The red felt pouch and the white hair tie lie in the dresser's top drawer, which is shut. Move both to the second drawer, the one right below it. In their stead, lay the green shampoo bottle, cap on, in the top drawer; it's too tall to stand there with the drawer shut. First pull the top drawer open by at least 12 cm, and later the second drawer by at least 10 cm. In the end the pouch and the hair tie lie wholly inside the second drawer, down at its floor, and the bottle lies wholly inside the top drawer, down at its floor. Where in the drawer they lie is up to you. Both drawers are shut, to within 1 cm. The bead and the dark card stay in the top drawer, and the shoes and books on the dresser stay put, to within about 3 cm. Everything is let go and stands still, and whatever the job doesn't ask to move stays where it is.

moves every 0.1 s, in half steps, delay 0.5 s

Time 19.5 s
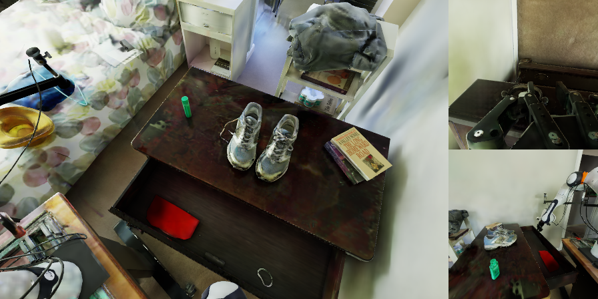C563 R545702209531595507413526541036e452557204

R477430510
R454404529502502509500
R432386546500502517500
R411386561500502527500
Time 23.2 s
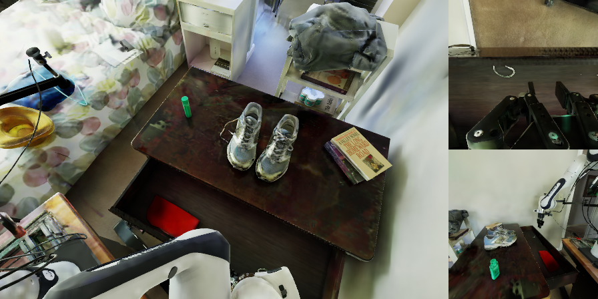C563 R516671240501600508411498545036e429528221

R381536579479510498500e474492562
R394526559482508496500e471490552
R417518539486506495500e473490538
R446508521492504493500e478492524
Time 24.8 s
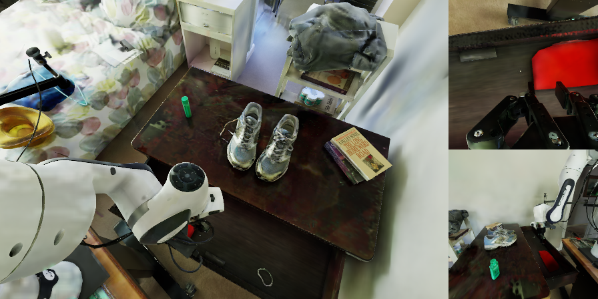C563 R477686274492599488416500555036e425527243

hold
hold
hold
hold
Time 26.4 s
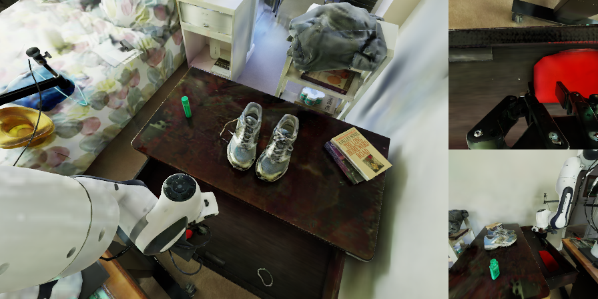C563 R473700272494599488411500545036e434534246

R512528503
R511522502497500500464
R511518502497500500464
R511518502497500500467
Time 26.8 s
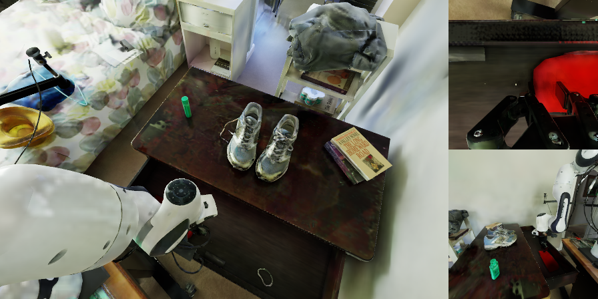C563 R473706272494599488410500544036e438538248

R506520501498500501476
R503520500497500502485
R501520502497500502491
R501518502498500501491
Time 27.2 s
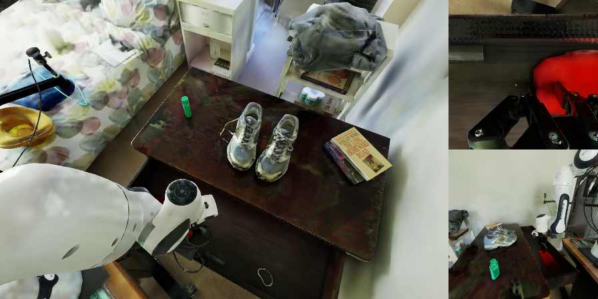C563 R474706273495599488410500544024e439540249

R501518502498500501491
R501518502
R501518502
R501516502
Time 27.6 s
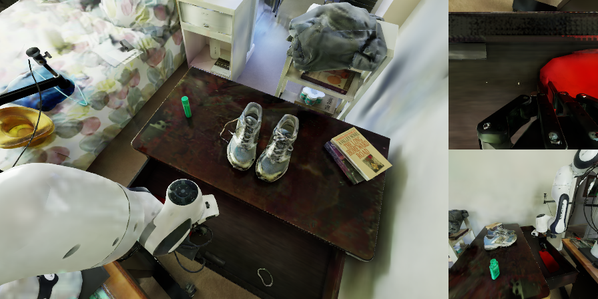C563 R474707273495599488410501544009e439540249

R501516502
R498488501
R495460504
R472424516
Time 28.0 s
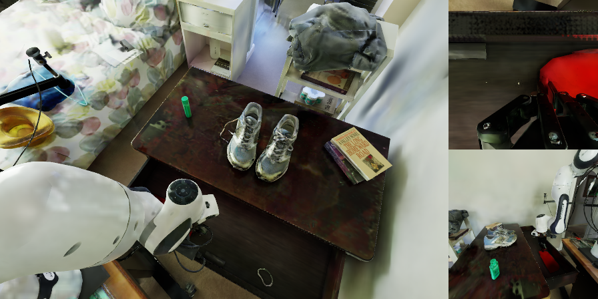C563 R474707273495599488410501544009e438539249

R446390525
R420364527
R406350525
R397348519
R396350515
R401354514
R405356513
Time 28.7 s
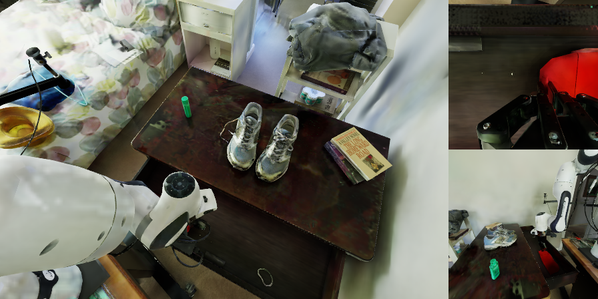C563 R471699279495599489410500544009e432534248

R413356520
R415356526
R421356534
R423358540
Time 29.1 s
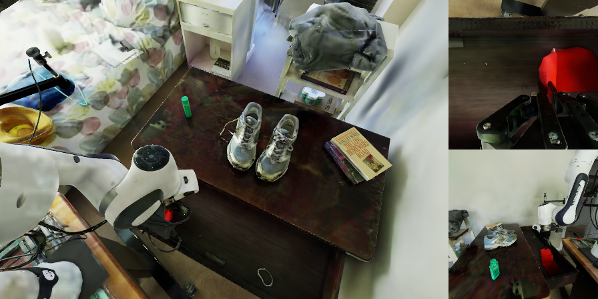C563 R457680286494599489411499545009e412522244

R425360543
R426360551501496502491
R426360555
R426362558
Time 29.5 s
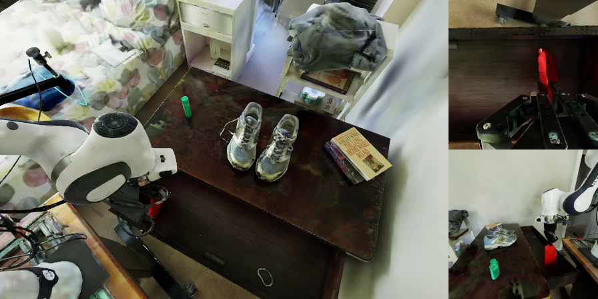C563 R446661293494599488411501545009e389516238

R425364561
R424364562500500503491
R441402542
R458440524
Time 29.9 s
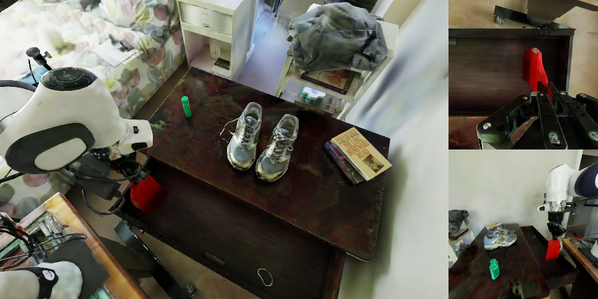C563 R437642301496599487410502543009e373516230

R472474506498500507491
R479490498499500508491
R479494498499500508491
R480492500499500508491
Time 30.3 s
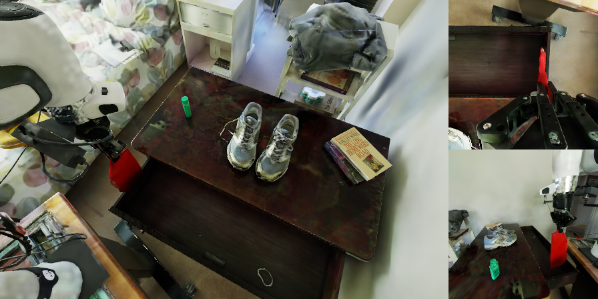C563 R429623310498599488410503542009e366517225

R486492501499500506491
R491492502
R497494502
hold
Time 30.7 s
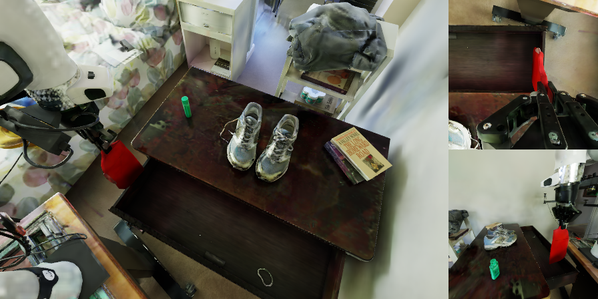C563 R427621311497599487410503543009e364517224

hold
hold
hold
hold
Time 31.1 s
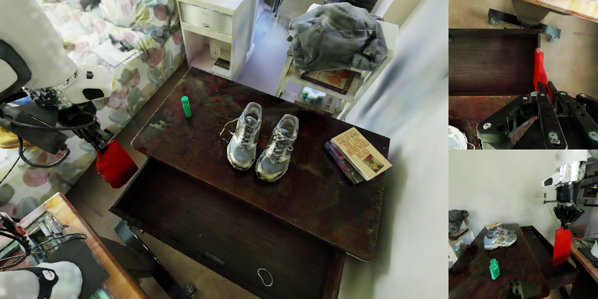C563 R425620311495599487410501543009e364517225

R497502530
R494504559
R492506586
R496510578
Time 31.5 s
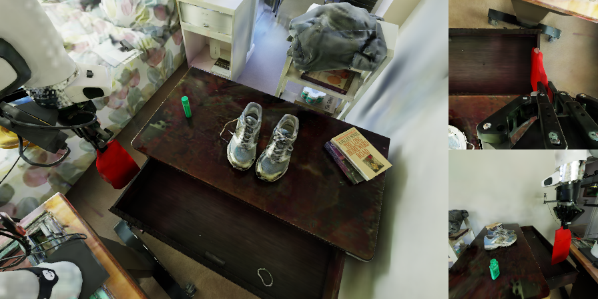C563 R425620311494599487410501543009e364517225

R500514587
R505516594
R509516606
R510516587
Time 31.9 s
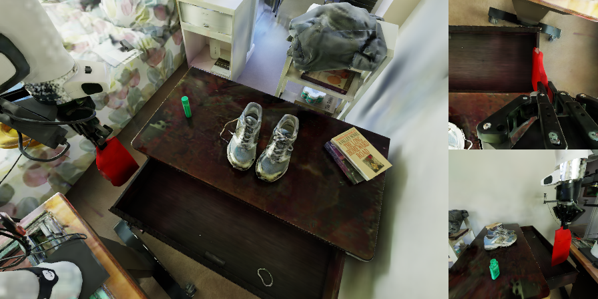C563 R424619315495599487409501541009e366517227

R509516593
R510518597
R507518610
R505518591
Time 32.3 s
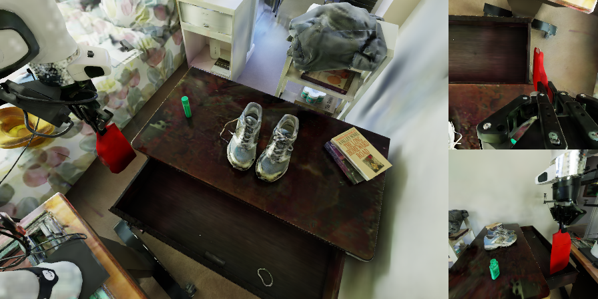C563 R422619327494599487409500541009e373516233

R506520595
R507520600
R507522610
R503522590
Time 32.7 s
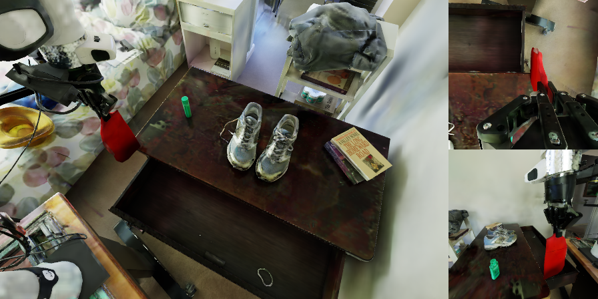C563 R421620338494599487409500541009e382516240

R529528556
R557534520
R580536497
R591542482
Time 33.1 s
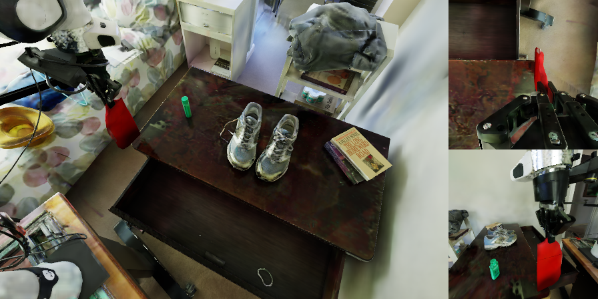C563 R422620350495599487409500541009e391518247

R592546476
R590550473
R565544484
R561554485
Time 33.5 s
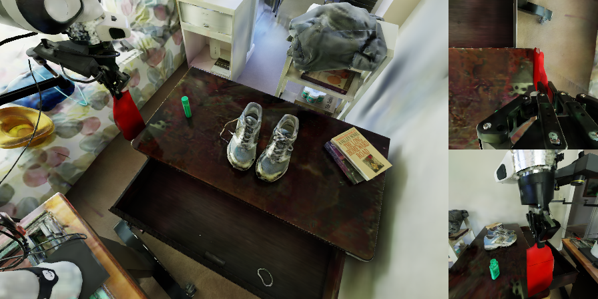C563 R427622355494599488410499543009e399520252

R560566483502496496491
R566578478502496496491
R554570482
R553576480
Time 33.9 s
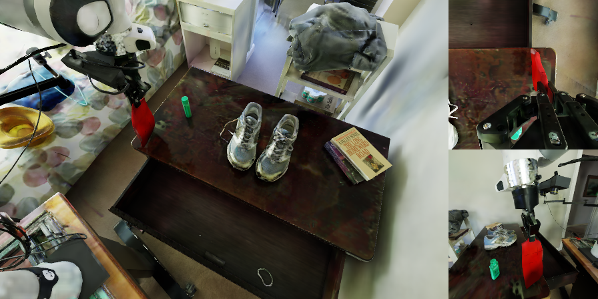C563 R440626350492599486410499544009e403521253

R551582482501498494491
R554590479501498494491
R544578485501498494491
R545580484501496494491
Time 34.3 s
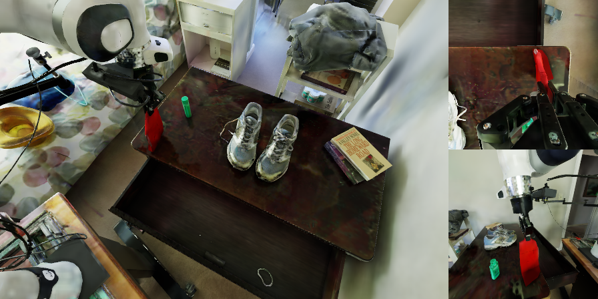C563 R449633347492599487410498543009e407522253

R548584481501496494491
R553592478501496494491
R542578483
R544582482
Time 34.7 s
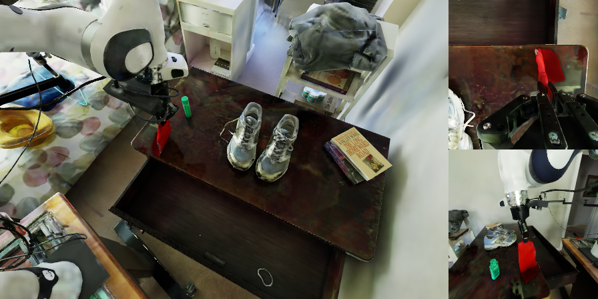C563 R456641343492599487410498544009e412524254

R545584484
R553590480
R539580486
R539578488
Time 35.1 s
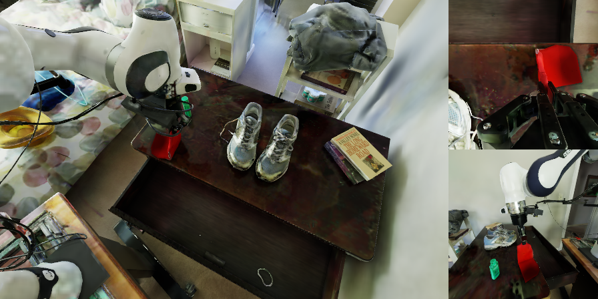C563 R463650340492599487410499544009e418527255

R534570492
R534566495
R532560496
R529556498
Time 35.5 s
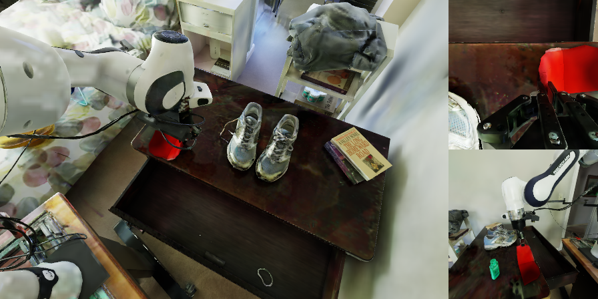C563 R470659336493599487410499544009e423530256

R524550502
R518542504
R514538505
R514538505501496494491
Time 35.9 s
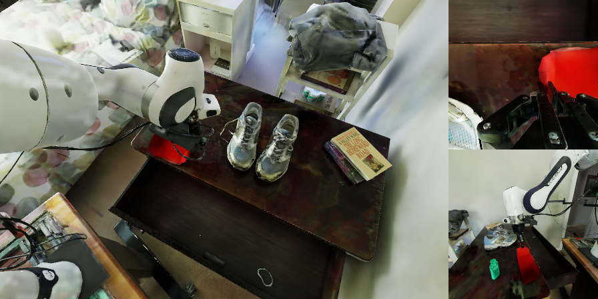C563 R475665333492599487410499544009e427533257

R514538502501496494491
R516540501
R516540501
R512536503500496497533
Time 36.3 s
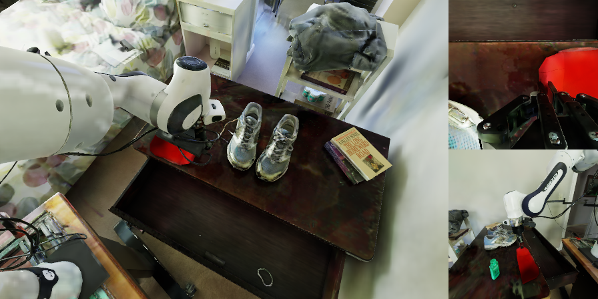C563 R478669332492599487410499544009e430535257

R506532505500496497533
R505528506500496497533
R502526506499496496524
R502526506499496496515
